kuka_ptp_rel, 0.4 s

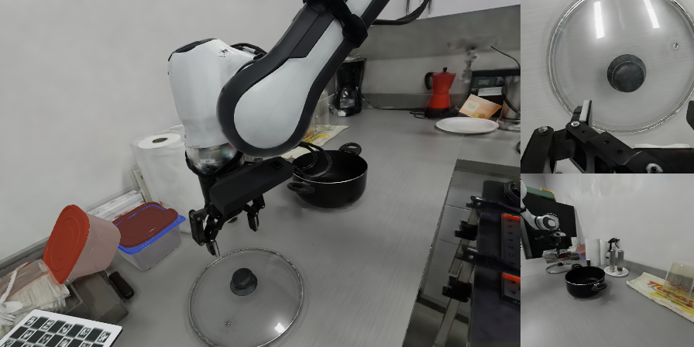R joints 29 36 5 -100 -7 136 48, 560 362 150, 0 0 -100, 19 98 0, 88. Camera 255 597 481, 60 -66 -45, -77 -62 -13

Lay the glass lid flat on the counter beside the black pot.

PTP_REL {A1 -0.08, A2 0.06, A3 0.04, A4 0.00, A5 0.04, A6 -0.13, A7 -0.13}
GRIP(87.7)
